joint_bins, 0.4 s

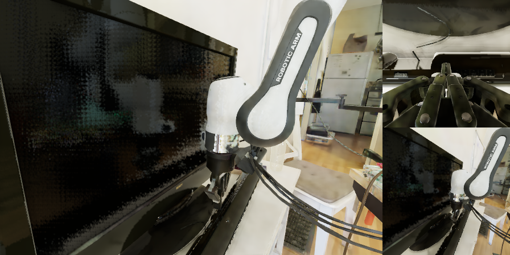R joints 2 38 -4 -124 4 163 14, 546 -13 94, 1 0 -100, -29 -96 -1, 0. Camera 520 456 434, 21 -95 -25, -97 -22 2

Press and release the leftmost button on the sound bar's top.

136 86 123 109 122 104 135 154
